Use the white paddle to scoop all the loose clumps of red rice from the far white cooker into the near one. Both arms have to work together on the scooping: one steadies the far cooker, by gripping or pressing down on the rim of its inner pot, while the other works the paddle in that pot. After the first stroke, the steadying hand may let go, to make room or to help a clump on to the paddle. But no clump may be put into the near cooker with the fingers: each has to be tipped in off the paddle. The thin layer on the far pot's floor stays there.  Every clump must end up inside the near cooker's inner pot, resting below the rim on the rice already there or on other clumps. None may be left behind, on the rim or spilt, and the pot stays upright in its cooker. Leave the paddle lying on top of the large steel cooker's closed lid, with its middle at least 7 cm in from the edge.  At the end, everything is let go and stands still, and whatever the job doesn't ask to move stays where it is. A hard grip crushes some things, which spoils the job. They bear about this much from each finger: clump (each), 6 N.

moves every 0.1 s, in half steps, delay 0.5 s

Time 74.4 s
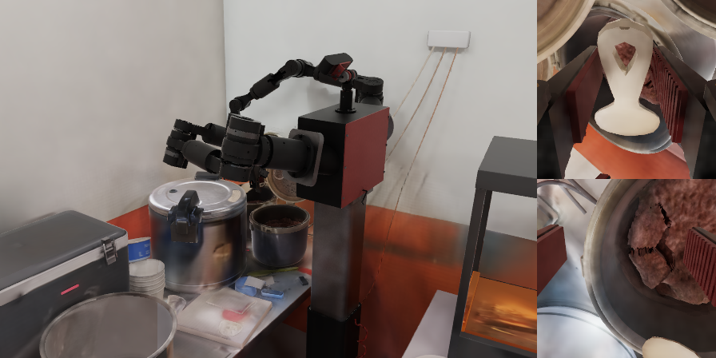C521 R455706787493600506599506513073e527570762 L489698743511578562460561431033e428604626

R508494502501492496500 L505512477501512516490
R510492502501492494500 L505514475500514518490
R508492502501492496500 L504510480499510514490
R506492501501492496500 L502510480499510514490
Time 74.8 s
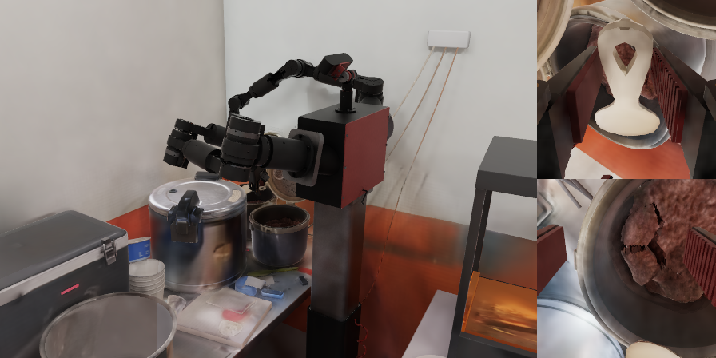C521 R457704787495600506598503520073e527570762 L489700738507579561449555434033e428604626

R508492502501492496500 L505512478499512516490
R509492504501492496500 L505512477498512518490
R508494502501494496500 L504508480499510514490
R506492501501492496500 L504510480499510514490
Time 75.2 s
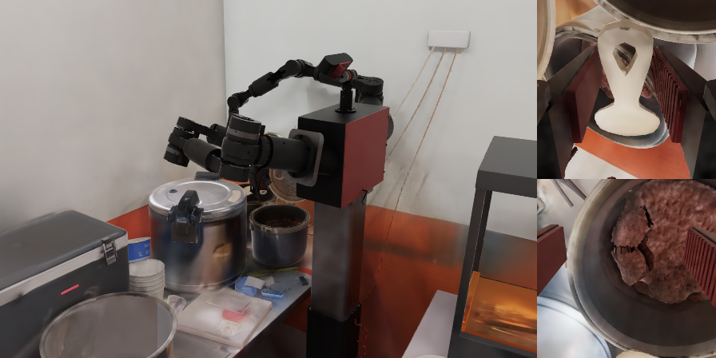C521 R459703788498600506597500525073e527570762 L489702734503580560438548439033e430603628

R507492504501490496500 L503512478499512516490
R507492504501492496500 L505512478499512516490
R506492501501494496500 L504510480499510514490
R506494501501494496500 L504508482499508512490
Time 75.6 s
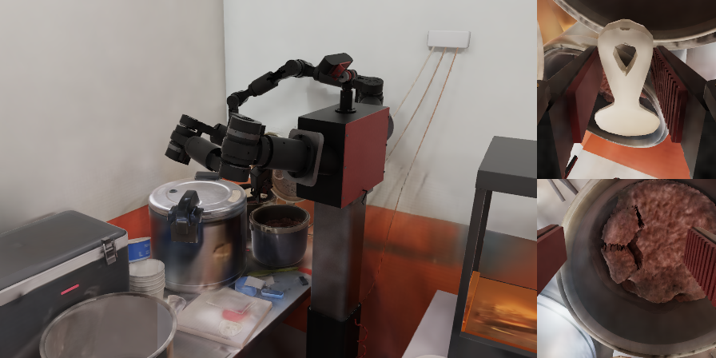C521 R461702788501600507595497531073e527570762 L490705729498581559428540443033e432601629

R506494501501494496500 L503508484499508512490
R506494501501494496500 L503508486499508512490
R504494501 L503508486500508510490
R504496501500496498500 L503506486498508510490
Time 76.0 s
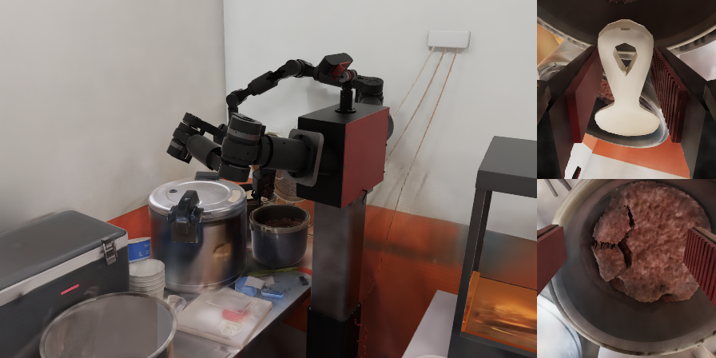C521 R462700789504600507592494538073e527570761 L491707725494581559419530450033e434600631

R504496501500496498500 L502506488498506508490
R502496500500496498500 L504504493501504506490e504508503
R502496500 L502504492501504506490
R502498500500498498500 L502506490499504506490
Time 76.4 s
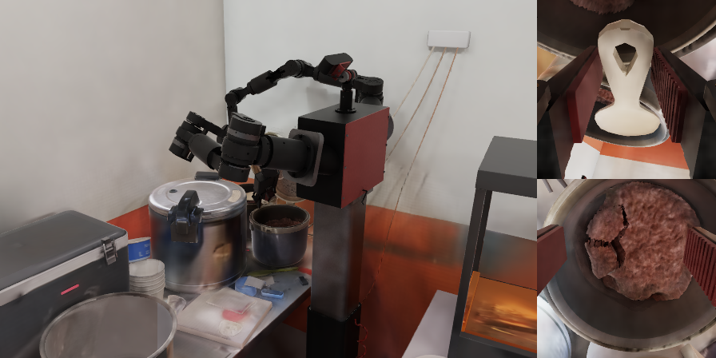C521 R463699789506600508591492541073e526570761 L491709722490580559415524453033e436600632

R504498501 L502504492499504506490
R502498500500498498500 L502504492
R502496500 L501504494499504504490
R502498500500498500500 L501504494499504504490
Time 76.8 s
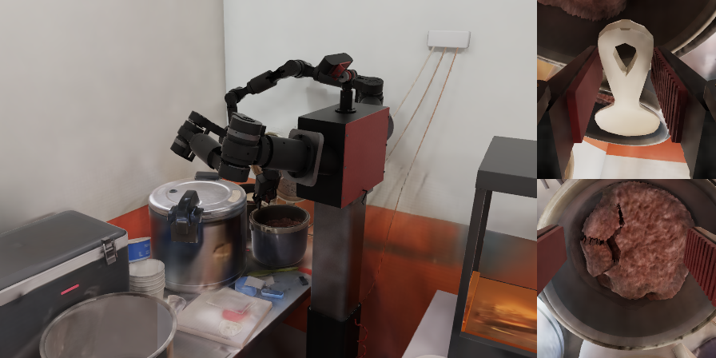C521 R464698789507599508589490544073e526570761 L491710720488580559412519457033e438600633

R504498501 L501502496499502504490
R502498500500498498500 L501502496501502504490
R500498500 L501502496501502504490
R502498500 L501502494499502504490
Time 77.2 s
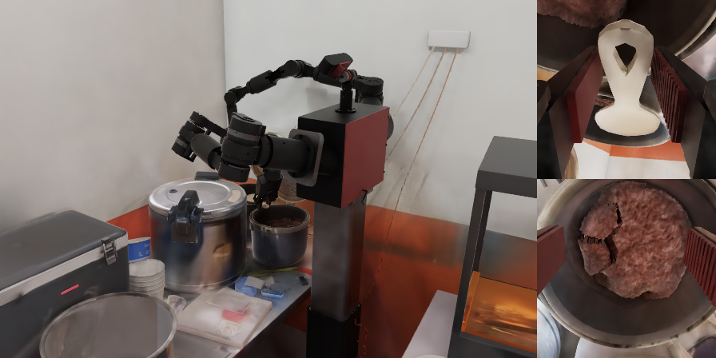C521 R464697789508599508588489546073e526570761 L492710718487580559410516459033e439600633

R504498501500498498500 L501502496
L501502496500504502490
L501502496499504504490
R502498500500498500500 L501502496
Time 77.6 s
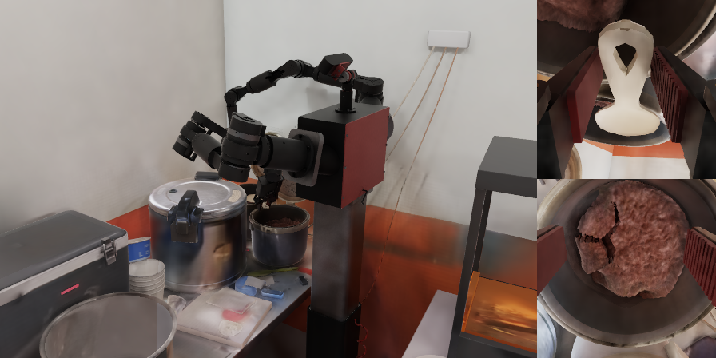C521 R464697789508599509587489547073e526570761 L492711717486579559409513460033e439600634

L499502496499502504490e500510500
R504500501500498498500 L499502496e500510500
R502498500 L501504496500502502490
hold
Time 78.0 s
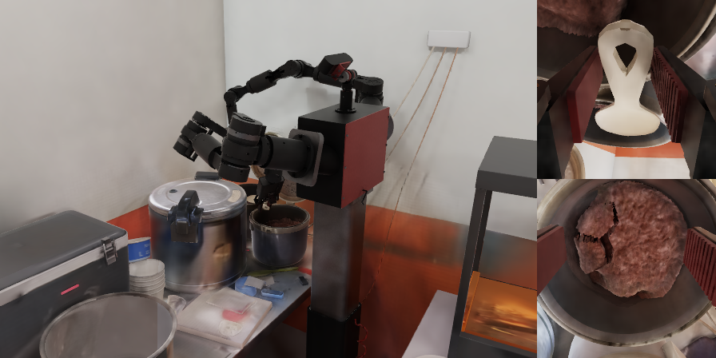C521 R465697790509599509587488548073e526570760 L493711716485579559408511462033e440600634

hold
hold
hold
R502508492498512502493
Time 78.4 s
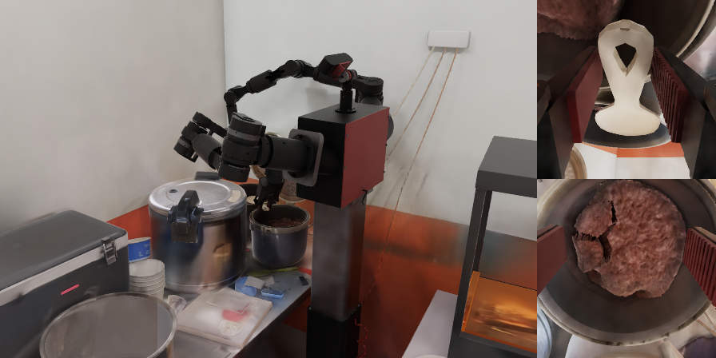C521 R465697790509599509586488549073e526570760 L492712715484579559407509463033e440601634

R501518484495526503493
R503516486495520503494
R503516486495520503500
R503520484495528503500
R503516486498520502500
R503516486497520504500
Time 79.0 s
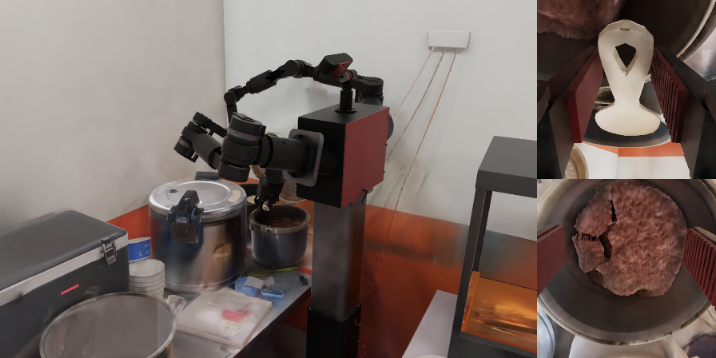C521 R466697789509599508589488544070e526570760 L492712715484579559407509464033e440601634

R502518482495528505500
R505516487496522501500
R503516486496520501500
R503520484495528503500
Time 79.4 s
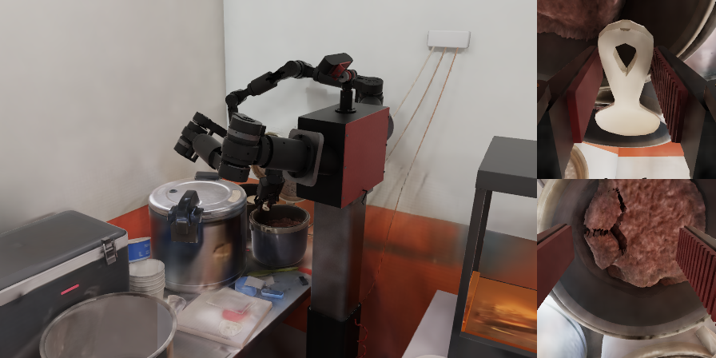C521 R466701785508600503596492528065e526571762 L492712715484579559407508464033e440601634

R505516487495522503500
R505514487497520504500
R503518484495528503500
R503514486495520503500
